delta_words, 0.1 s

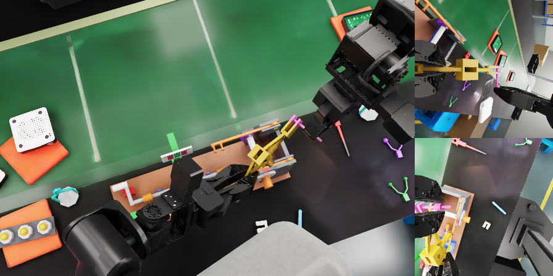R 211 820 258, -12 98 -18, -77 -21 -60, 11. L 91 879 193, 75 43 50, 64 -31 -70, 8. Camera 1142, 0 96 29, 100 0 0

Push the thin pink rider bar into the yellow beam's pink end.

R left 2 down 2 away 2 tipaway 0 close 11 L right 0 tipaway 0 close 8
